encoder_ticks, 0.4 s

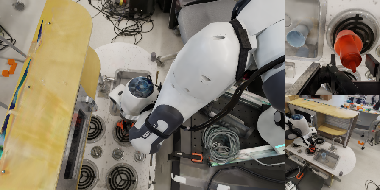R joints 9 42 -2 -125 32 179 -34, 560 29 102, 17 3 -98, -19 98 0, 56. Camera 460 259 952, 5 -39 -92, -99 -13 0
2154,2531,2025,622,2408,4081,1656,56

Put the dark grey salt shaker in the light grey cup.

2087,2415,2038,548,2394,4040,1561,56
